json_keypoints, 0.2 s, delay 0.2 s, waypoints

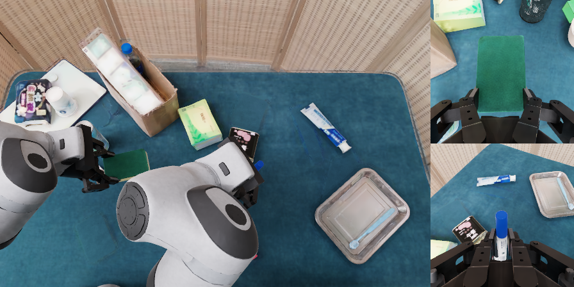R 326 -87 268, 37 -53 -76, -83 -55 -2, 16. L 351 248 159, 13 -45 -89, -96 -29 0, 54. Camera 161 -7 865, 36 -1 -93, 4 -100 2
{"right": {"points": [280.8, -22.9, 359.2, 340.4, -77.1, 268.5, 310.8, -96.8, 267.8]}, "left": {"points": [335.5, 301.7, 265.1, 315.4, 237.7, 158.9, 386.6, 258.9, 158.6]}}

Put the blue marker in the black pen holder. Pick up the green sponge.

{"right": {"points": [290.5, 7.3, 353.0, 343.9, -55.4, 265.2, 327.1, -66.3, 265.1]}, "left": {"points": [345.9, 310.4, 278.9, 345.5, 251.4, 173.0, 378.1, 260.9, 173.0]}}
